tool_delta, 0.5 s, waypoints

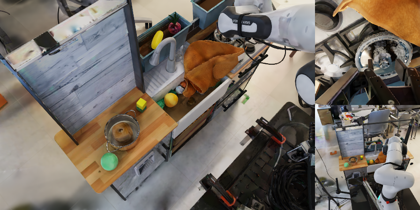R 300 864 793, -7 96 28, -97 0 -24, 44. Camera 944, 0 89 45, 100 0 0

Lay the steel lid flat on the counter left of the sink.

R500499498500500500500
